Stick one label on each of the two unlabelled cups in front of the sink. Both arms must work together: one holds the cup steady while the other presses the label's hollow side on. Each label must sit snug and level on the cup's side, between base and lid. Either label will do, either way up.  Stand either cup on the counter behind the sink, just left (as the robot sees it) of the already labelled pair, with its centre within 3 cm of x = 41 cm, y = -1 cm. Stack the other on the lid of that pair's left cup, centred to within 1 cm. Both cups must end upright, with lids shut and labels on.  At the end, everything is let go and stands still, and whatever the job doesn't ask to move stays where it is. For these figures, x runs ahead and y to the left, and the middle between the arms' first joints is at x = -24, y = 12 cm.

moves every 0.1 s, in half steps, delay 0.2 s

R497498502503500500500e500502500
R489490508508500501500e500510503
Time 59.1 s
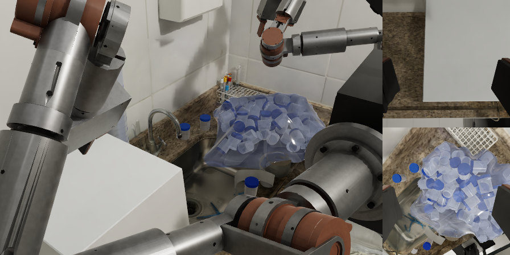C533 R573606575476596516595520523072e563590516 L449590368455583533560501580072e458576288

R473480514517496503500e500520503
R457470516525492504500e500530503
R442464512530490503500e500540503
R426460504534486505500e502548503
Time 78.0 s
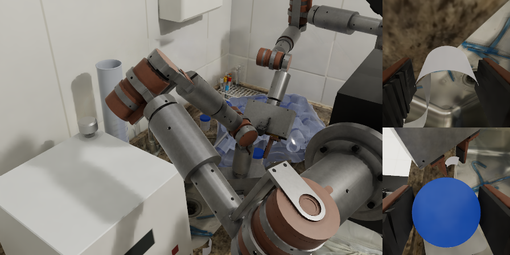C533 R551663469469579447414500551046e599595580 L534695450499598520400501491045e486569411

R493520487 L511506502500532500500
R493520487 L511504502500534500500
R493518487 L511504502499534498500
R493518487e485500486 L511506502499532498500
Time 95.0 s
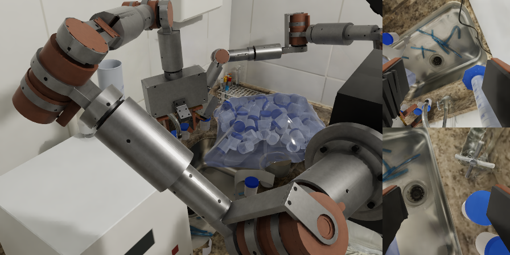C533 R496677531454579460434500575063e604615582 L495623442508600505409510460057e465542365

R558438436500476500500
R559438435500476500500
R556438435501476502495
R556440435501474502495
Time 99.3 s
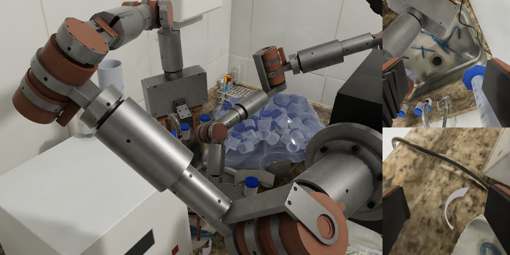C533 R515694414493577436401500511060e571626519 L495623442508600505409510460057e465542365

R502510499
R500510500
R500508500
R500506500
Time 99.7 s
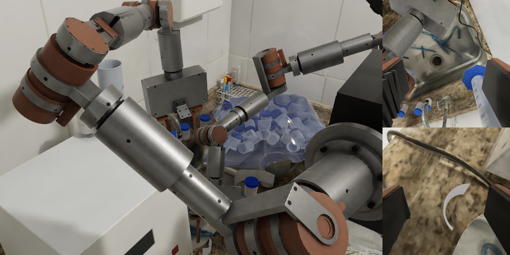C533 R515696414493577436401500511060e571627518 L495623442508600505409510460057e465542365

Re506514498
R500502500500500500495e504512499
R502500499500500500495
R500500500500500500495
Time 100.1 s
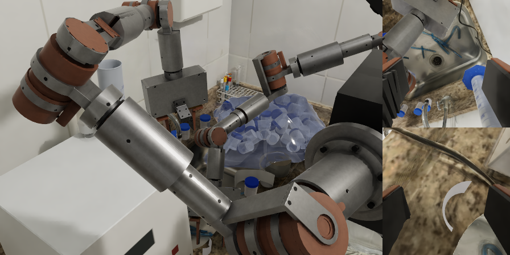C533 R515697414493577436401500510058e572629518 L495623442508600505409510460057e465542365

R500500500500500500495
R500500500500500500495
R500500500500500500495
R500500500500500500495
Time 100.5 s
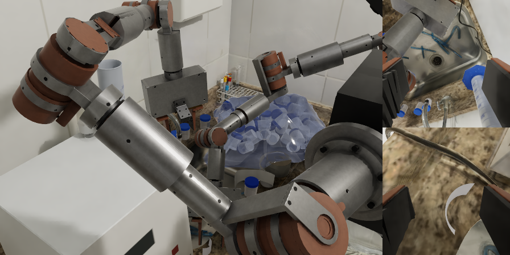C533 R516697414493577436401500510051e572629518 L495623442508600505409510460057e465542365

R500500500500500500495
R500500500500500500495
R500500500500500500495
R500500500500500500495
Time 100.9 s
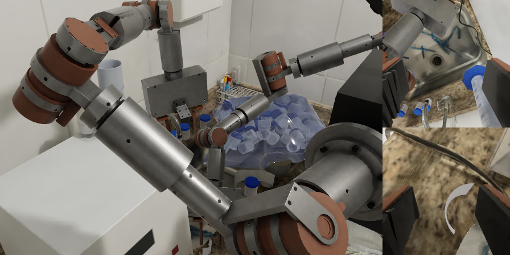C533 R516697414493577436401500510044e572629518 L495623442508600505409510460057e465542365

R500500500500500500495
R500500500500500500495
R500500500500500500495
R500500500500500500495
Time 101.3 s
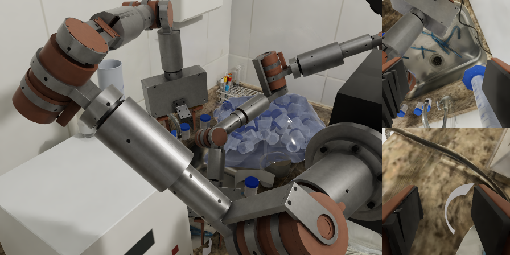C533 R516697414493577436401500510038e572629518 L495623442508600505409510460057e465542365

R500500500500500500495
R500500500500500500495
R500500500500500500495
R500500500500500500495
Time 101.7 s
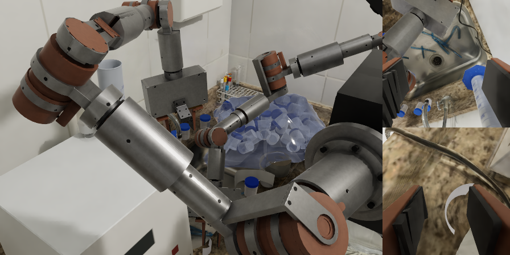C533 R516697414493577436401500510031e572629518 L495623442508600505409510460057e465542365

R500500500500500500495
R500500500500500500495
R500500500500500500495
R500500500500500500495
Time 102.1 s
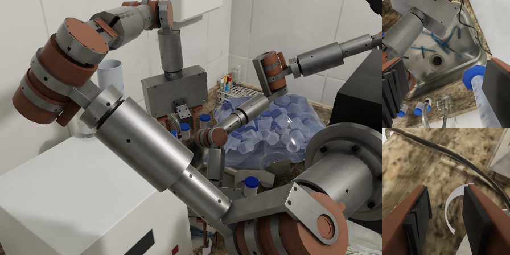C533 R516697414493577436401500510024e572629518 L495623442508600505409510460057e465542365

R500500500500500500495
R500500500500500500495
R500500500500500500495
R500500500500500500495
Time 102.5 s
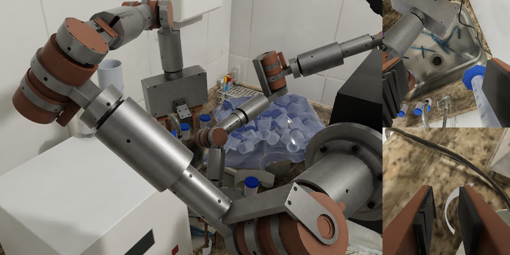C533 R516697414493577436401500510017e572629518 L495623442508600505409510460057e465542365

R500500500500500500495
R500500500500500500495
R500500500500500500495
R500500500500500500495
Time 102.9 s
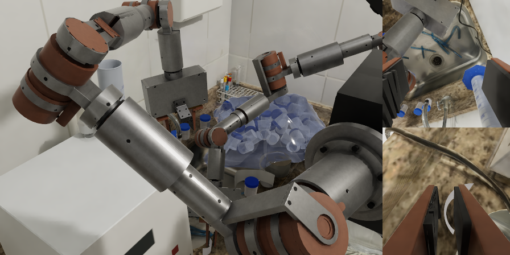C533 R516697414493577436401500510010e572629518 L495623442508600505409510460057e465542365

R500500500500500500495
R500500500500500500495
R500500500500500500495
R500488500500500500507
R500476500
R500484500
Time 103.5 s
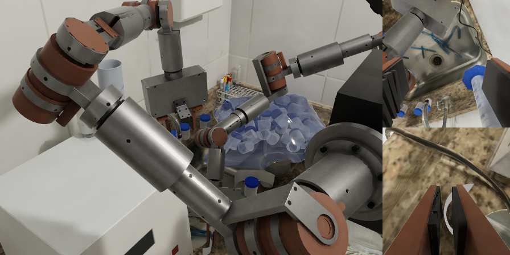C533 R516697414493577436400500510008e572629518 L495623442508600505409510460057e465542365

R498496501
hold
hold
R507500510500510500500
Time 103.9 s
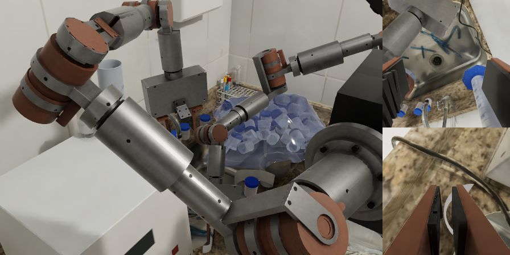C533 R516694414493577436400499510008e571627519 L495623442508600505409510460057e465542365

R516500518500520500500
R516502525500522500500
R516500525500522500500
R514500527501522502500
R513500525501522502500
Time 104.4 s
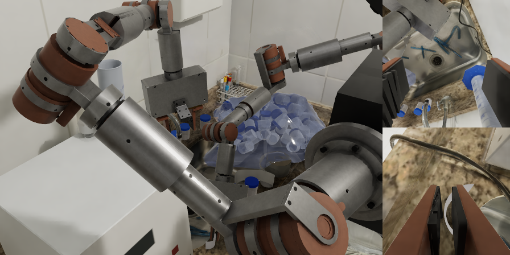C533 R518694417485576437403500524008e572626526 L495623442508600505409510460057e465542365

R515500524501522502500
R516500525501522502500e502484526
R515500524501520502500e504490522
R515500524500522500500
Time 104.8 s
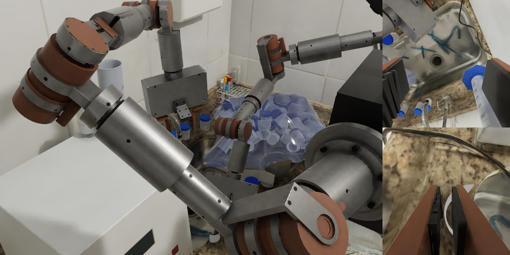C533 R522694422473576441409500541007e572620534 L495623442508600505409510460057e465542365

R516500523500522500500
R515500521501522502500
R515500521501522502500
R516498523500522500500
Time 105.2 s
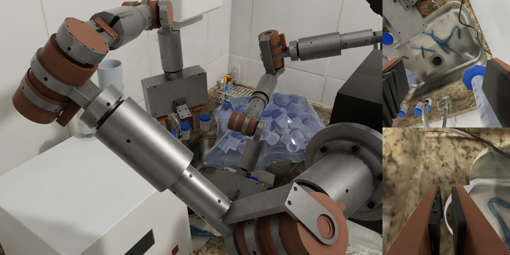C533 R525694427463576447418500557007e573618538 L495623442508600505409510460057e465542365

R516498523500522500500
R515500521500522500500
R517500520500522500500e512532506
R517500520500522500500e512534503
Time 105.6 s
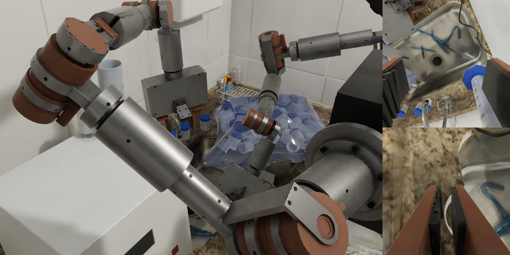C533 R528694432455577455429499570007e574620540 L495623442508600505409510460057e465542365

R518500519498522501500
R518500519500522500500
R518500519500522500500
R517498520500522500500
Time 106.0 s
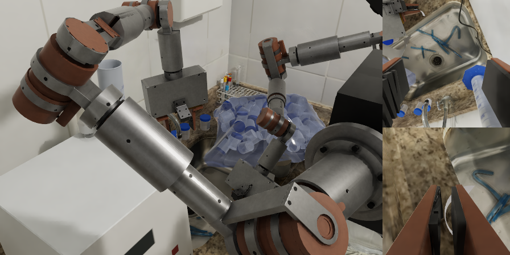C533 R532694437447577464442499582007e576626540 L495623442508600505409510460057e465542365

R517500520500522500500
R516500518498522501500
R518500519499522498500
R520500520499524498500
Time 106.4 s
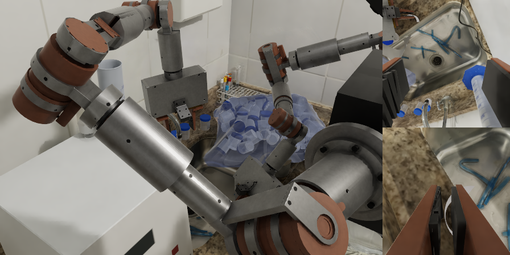C533 R535694443441577474458499591007e577630539 L495623442508600505409510460057e465542365

R517500517500522500500e511534485
R514508512500516500500e513534488
R513514511498514501500
R507514507500506500500
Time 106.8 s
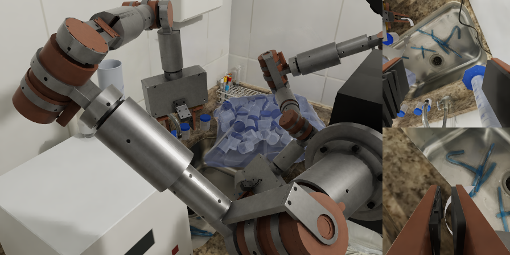C533 R538695447438577484474499597007e578635536 L495623442508600505409510460057e465542365

R504514499
R500508500500500500516
R500502500500500500516
R500500500500500500505
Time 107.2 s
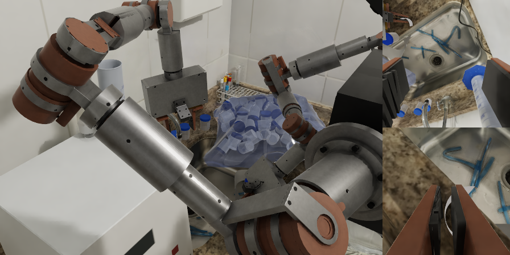C533 R539697448437576486478499598012e579638535 L495623442508600505409510460057e465542365

hold
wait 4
R500474500
R500450503
R501464509503488493507
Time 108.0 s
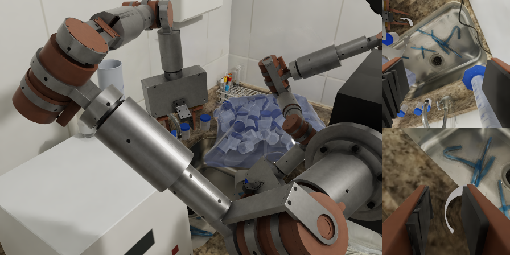C533 R540696448437577486478499598023e579638535 L495623442508600505409510460057e465542365

R505488514507474485507
R504498522510472483509
R505498524510472483507
R506498525510472483509
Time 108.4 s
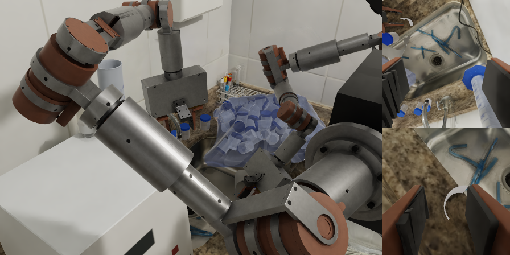C533 R542691449446582481465499594032e578631540 L495623442508600505409510460057e465542365

R506498525510472483507
R505498524510470483509
R505498524510470483508
R505494524505472489508
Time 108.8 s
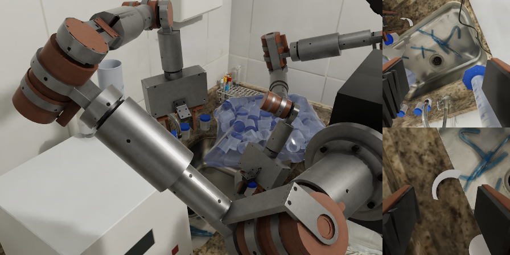C533 R544691454462590477444498583046e578623547 L495623442508600505409510460057e465542365

R506492525501472494505
R509488530493470500500
R509480530486470508500
R510480535484472509505
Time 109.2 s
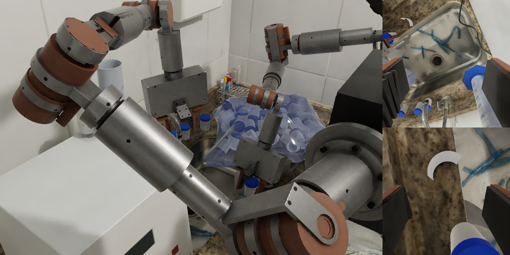C533 R545690458475592471426501567056e580618555 L495623442508600505409510460057e465542365

R511480532484472509505
R510480535484472509500
R512480533484470509500
R512480533484472509505
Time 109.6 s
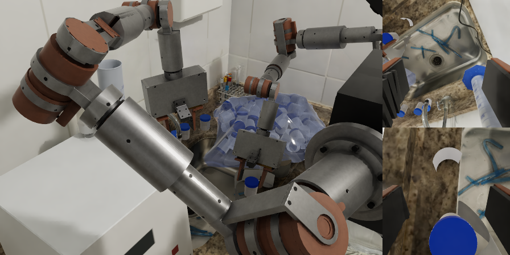C533 R547685464477586455412502548061e591618569 L495623442508600505409510460057e465542365

R511480532484472509505
R505490521491486504500
R500500507
hold
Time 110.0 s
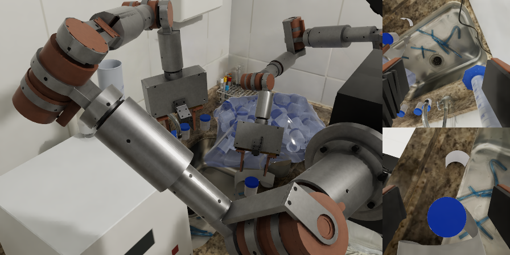C533 R550681470483579441404499527065e602619579 L495623442508600505409510460057e465542365

hold
L502510503501502502500e502502506
L507542513502506506500e504508522
L514582522504514512500e506516543
L526614526505524516500e511526559
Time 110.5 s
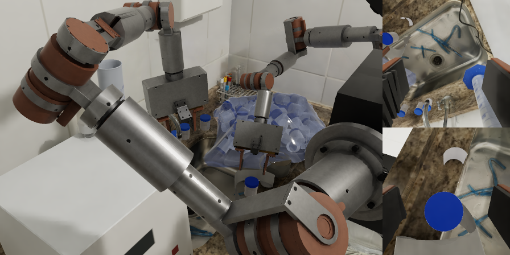C533 R550681471483579441404499528065e603620580 L495625443507600506408509461057e465543367

L545634524506532515500e514534571
L567642518510540510500e518542576
L588642503510546503500e519546575
L607630487509548496500e523548572
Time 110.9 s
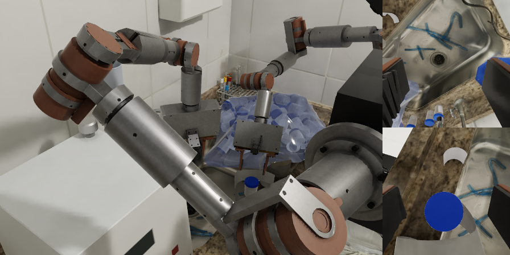C533 R550681471483579441404500528065e603620580 L503650449498599511402500480057e467548379

L616612473509546491500e522548565
L609590463506542488500e523544555
L591564462503534488500e518534542
L556536472500520493500e510522525
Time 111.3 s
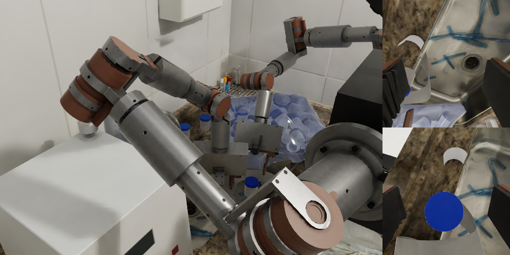C533 R550681471483579441404500528065e603620580 L525675447507598519401504515057e471558393

L521514488499506498500e504510509
L504502499
hold
hold
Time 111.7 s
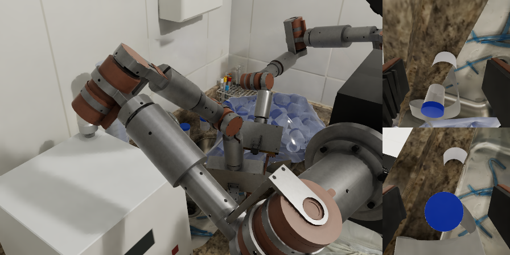C533 R550681471483579441404500528065e603620580 L535682442513597518404508526057e474562398

hold
R500512500500500500495 L500500500500500500494
R502524499500500500495 L500500500500500500494
R503528498 L500500500500500500488
R503522498 L500500500500500500488
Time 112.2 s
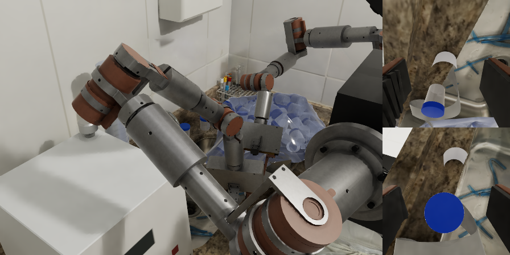C533 R550682471482579441404500528062e603620580 L535682442513597518404508526052e474562398

R502522499 L500500500500500500488e490508497
R500526500 L500500500500500500488e489510495
R502528499 L502500499500500497494
R502522499
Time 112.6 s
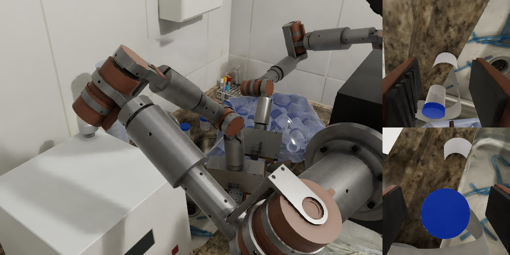C533 R550687471482579441404500528062e604624579 L535682442513597518404508527034e473563398

R502516499
R500516500
R500510500500498500494
R500502500500500500494
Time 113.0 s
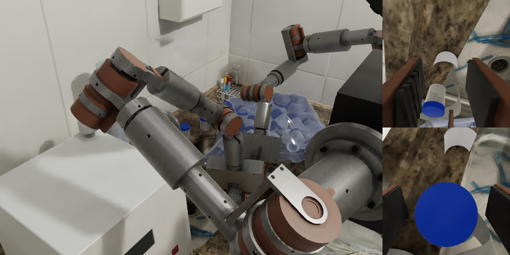C533 R550692470482579441404500528062e604626579 L535682442514597518404509526031e472563398

R500500500500500500488
R501500502500500500488
R500500500500500500488
R500502500500500500488
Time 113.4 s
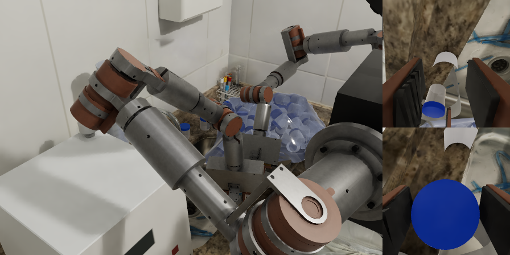C533 R550692471483579441404500528048e604627579 L535682442514597518404509526031e472564398

R500500500500500500488
R500500500500500500494
R500500500500500500494
R500500500500500500494
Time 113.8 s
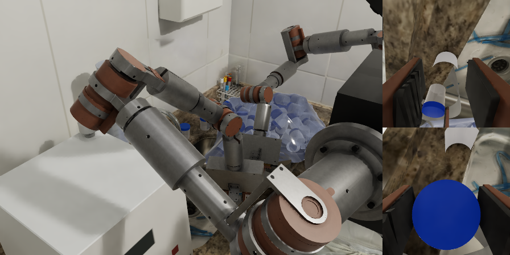C533 R550692470483579441404500528045e604627579 L535682442514597518404509526031e472564398

R498500501500500500504
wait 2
R494496492 L501510502
R487492482 L501518502
R485490479 L502520499
R491492487 L502512499
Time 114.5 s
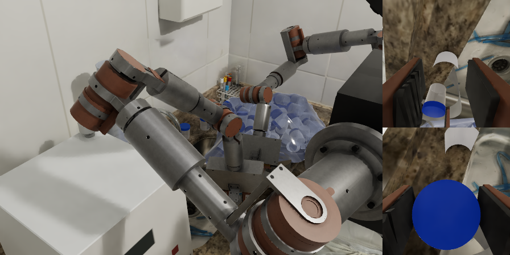C533 R550692469483579441404500527045e604627578 L535683442514597519404509527031e472564398

R492498489 L502514499
R489502485500498500500 L503518500
R488500484 L502520499
R489500485 L502518499
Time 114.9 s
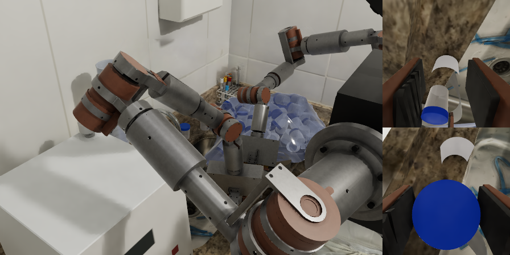C533 R547691466483579441404500527045e600627575 L536686442514597519404509526031e473566400

R491500487 L500516500
R494500492 L500510500e495516504
R494500492 L502508499e494516502
R493500490 L504510499
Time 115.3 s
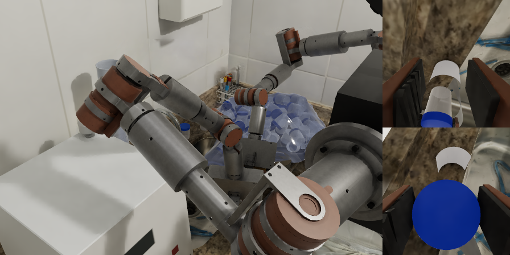C533 R545691463483579441404500527045e598628573 L536690442514597518404509527031e474568401

R493500490 L503512500
R494500492 L500512500
R493500493 L500510500
R494500495 L500508500
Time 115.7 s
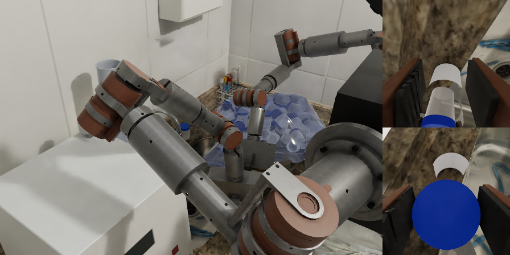C533 R544691462483579441403500526045e596628571 L536692442514597519404509527031e473571402

R495500494500498500500 L502508499
R496500495 L502508499
R496500495 L500506500
R496500495 L500504500
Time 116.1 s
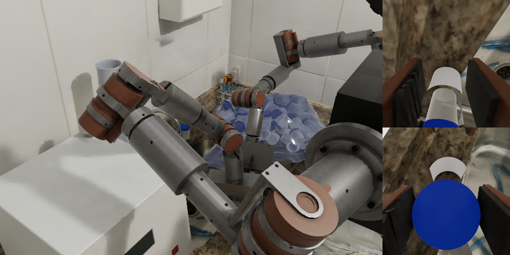C533 R543691461484579441404500526045e595628570 L536694442514597519404509526031e473572403

R496500495 L501504502
R498500497 L500506500
R498502497 L500506500e494512499
L502504499e494514499
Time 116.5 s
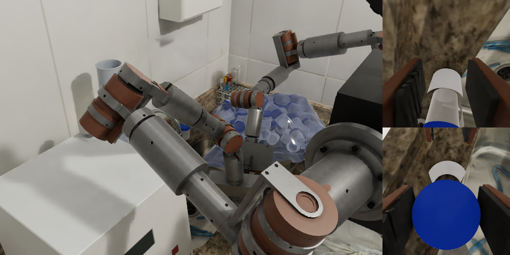C533 R542691460484579440403500526045e595629569 L536695442514597519404509526031e474573403

R497502500 L503504500
L500504500
R499502498 L500506500
L500506500
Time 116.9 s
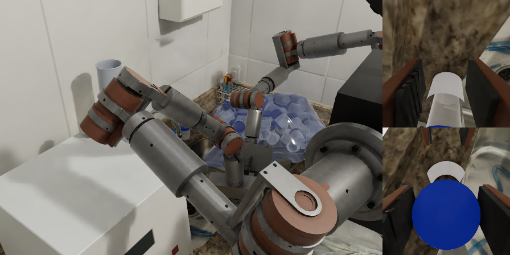C533 R542692459484579441403500526045e594629568 L537696442514597518404509527031e473575403

R499504498 L502504499
L502504499
hold
hold
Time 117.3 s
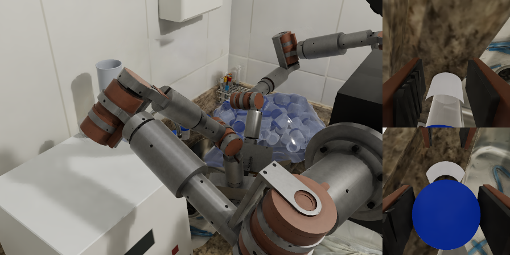C533 R542692459484579440403500526045e594629568 L537697442514597519404509526031e473575404

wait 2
R500500497 L500502500500498500494
R499500496 L500504500500498500494
R498500494 L501504502500500500489
R498500494 L501504502500500500490
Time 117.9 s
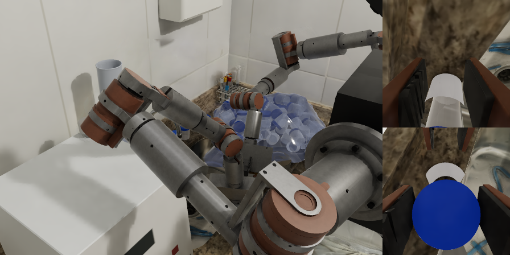C533 R541692459484579440403500526045e594629568 L537697442514597519404509526026e473575404

R499500496 L502506499
R499500496 L502506499
R499500496 L503504500
R499500496 L501504502
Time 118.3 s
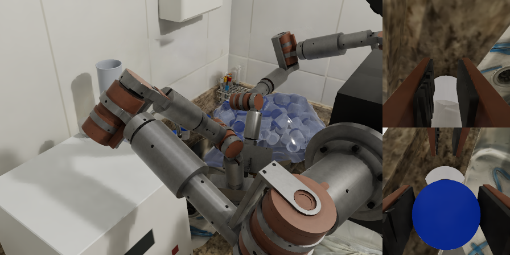C533 R541692458484579440403499525045e593629567 L537698442514597519404509526016e474576404

R499500496 L501504502
R499500496 L501504502
R499500496 L501504502
R498500494 L500504500
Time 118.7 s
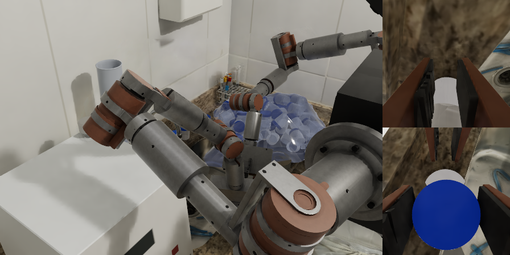C533 R541692457484579440403499525045e593630566 L537699443514597519404509526016e474577405

R498500494 L500504500e494512499
R499500496 L503506500e494512499
R499500496 L504506502
R499500496
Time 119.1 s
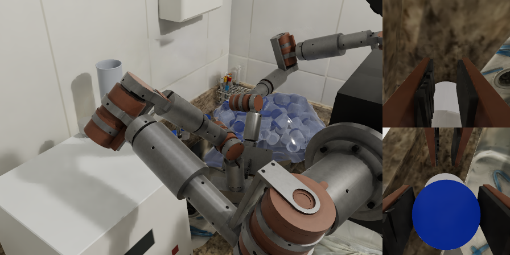C533 R541692456484579440403499525045e592630566 L537700442514597518404509526016e474578405

R499500496 L500502500
R499500496 L501504502500498500500
R499500496 L500504503
R498500494 L501504502500498500500
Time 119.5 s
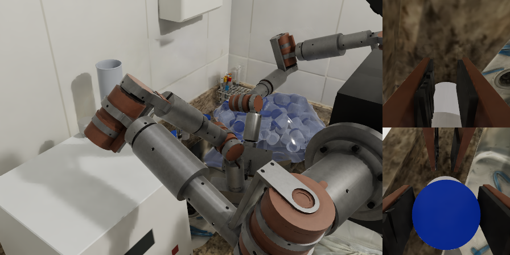C533 R540692455484579440403499525045e592630565 L537701443514597519404509526016e474579405

R498500494 L501506502
R499500496 L501506502
R499498496 L501504502500498500500
R499500496 L500502503
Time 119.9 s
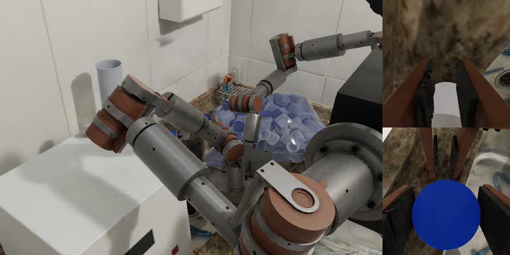C533 R540692454484579440403499525045e591630564 L538701443514597519403509525016e474580406

L501502504
L501502504
L501502504
L501502504
